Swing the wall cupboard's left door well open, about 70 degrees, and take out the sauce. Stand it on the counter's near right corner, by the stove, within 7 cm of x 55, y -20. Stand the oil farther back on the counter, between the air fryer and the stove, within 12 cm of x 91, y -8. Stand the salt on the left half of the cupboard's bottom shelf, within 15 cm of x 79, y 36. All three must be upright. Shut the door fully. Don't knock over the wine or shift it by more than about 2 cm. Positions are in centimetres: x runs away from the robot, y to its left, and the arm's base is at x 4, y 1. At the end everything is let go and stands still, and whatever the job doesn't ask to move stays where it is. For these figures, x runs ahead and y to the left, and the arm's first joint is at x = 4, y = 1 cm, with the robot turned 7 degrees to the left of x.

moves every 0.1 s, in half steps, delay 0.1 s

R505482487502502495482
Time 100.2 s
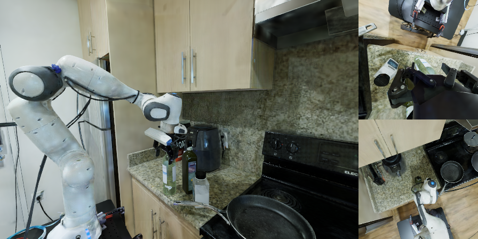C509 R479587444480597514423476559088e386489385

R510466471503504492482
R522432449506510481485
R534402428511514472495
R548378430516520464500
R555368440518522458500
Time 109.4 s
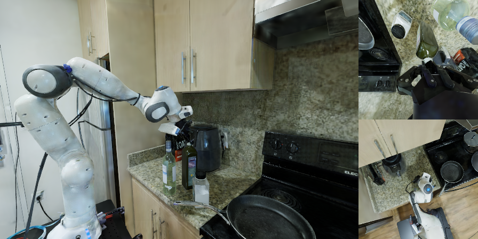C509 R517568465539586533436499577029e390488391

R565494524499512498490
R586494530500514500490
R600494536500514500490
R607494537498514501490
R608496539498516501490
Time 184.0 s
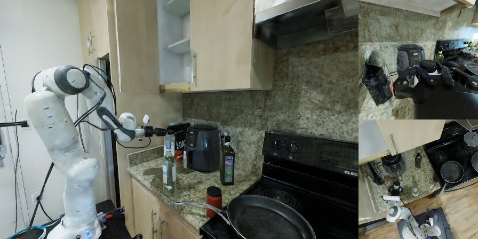C509 R487558508597509524524502403055e388488400

R494336516496484500490
R496338520496484500490
R497338521496484500490
R499338521494484501490
R500338522494482501490
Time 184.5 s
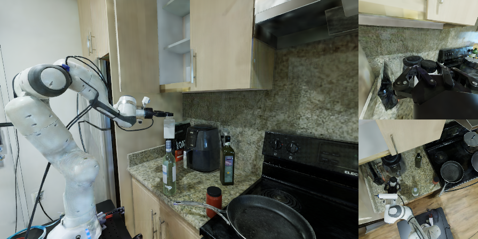C509 R488529511594509531531502405055e381489388

R501338524496482500490
R501336526495482498490
R502338528495482498490
R502336528495482498490
R503336530496482497490
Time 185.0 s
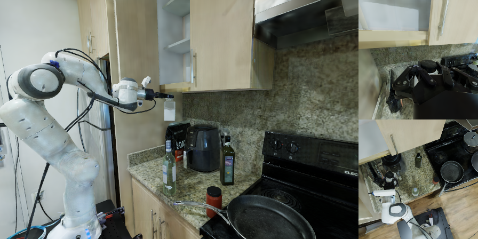C509 R489499513592510538538502408055e380490384

R504334531496482497490
R507334532496482497490
R509334538496482497490
R511334541496480497490
R516334548496480495490
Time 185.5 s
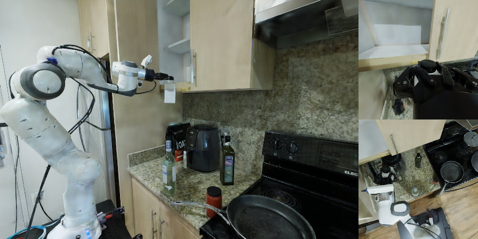C509 R490470513589511545545502411055e384490383

R520334550496482495490
R531342565497484495490
R542350577497486495490
R551376591497488495490
R558398601497490493490
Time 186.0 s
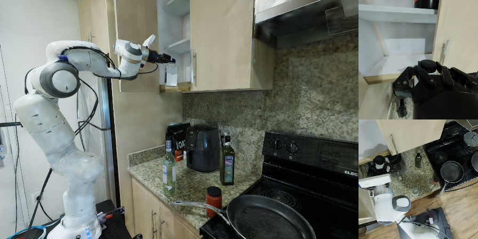C509 R494444517584511552553503415055e393488390

R560422606497494493490
R563438607497496493490
R564452609497496495490
R565460606499496494490
R566468604498498492490
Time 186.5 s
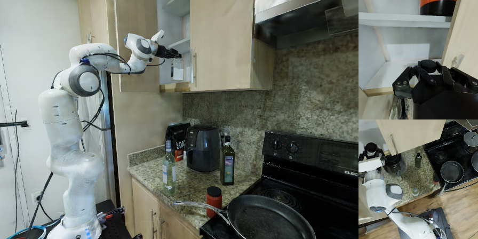C509 R504436531582513555555502417055e402488408

R565472602500498491490
R567474601500500491490
R566474595501500493490
R555472571500500491490
R552478561502500490490
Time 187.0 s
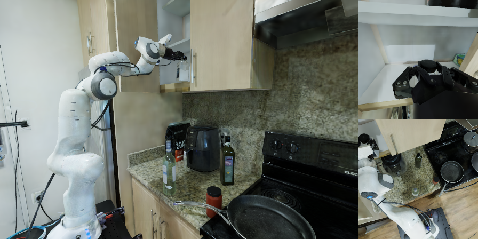C509 R514436546582514556556501417055e411493427

R548482552502500490490
R545486547503500492490
R537488540503500492490
R530494530504498494490
R523500520502498495490
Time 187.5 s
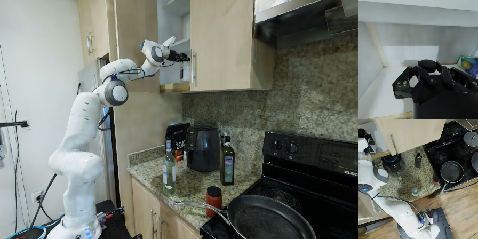C509 R520437555583512555555500417055e418500439

R517502512
R516508510
R516508510
R516514510
R516520510
R516524510
R515524508501498497529
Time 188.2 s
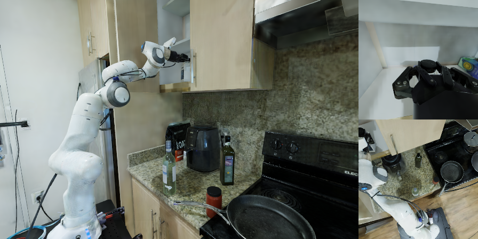C509 R521437556583511555556500417055e419502441

R516524506501498497529
R515524504502500499529
R514522502500500500521
R513520500500500500512
R512518501
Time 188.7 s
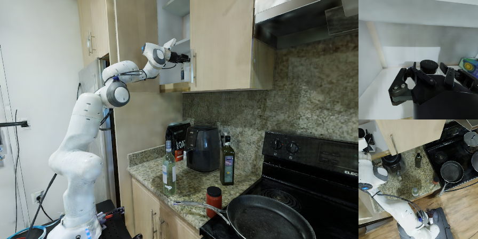C509 R521438557583510556556500417082e419502440

R512516501
R507512501
R503506501
hold
R496498502
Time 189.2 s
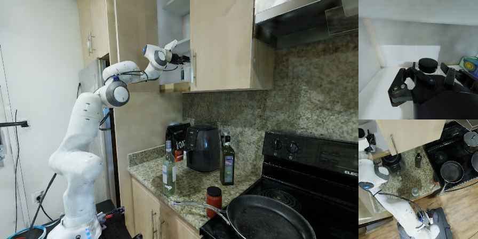C509 R523440557583510555556500417083e419501439

R496498502
hold
hold
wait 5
R483500488
R464500475
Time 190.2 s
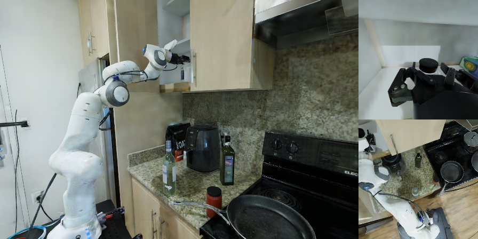C509 R522440557582510556556500417083e418500438

R441500460
R419502448
R408506438
R407512432500496504500
R411520427501496506460
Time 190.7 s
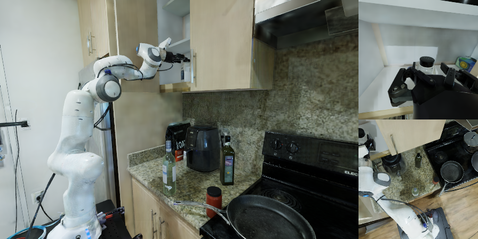C509 R512437551583508555555499416083e412494429

R414524424501496506460
R420528421500496504460
R422530418498496505462
R426532416498496505471
R430532411500498504481
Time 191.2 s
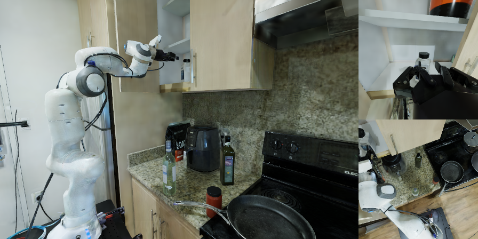C509 R498437539582507556557499418047e402488410

R434532410500498504490
R438532408
R439532407
R441530406500500504500
R441530406
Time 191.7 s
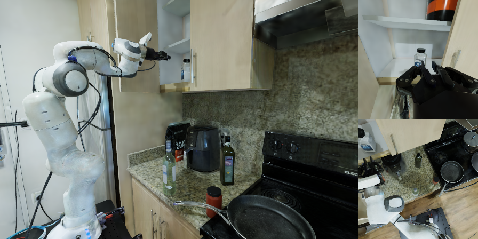C509 R483438524581506559559498419032e394488390

R443530405502500504500
R446530406
R448530405502500504500
R448528407
R448528407
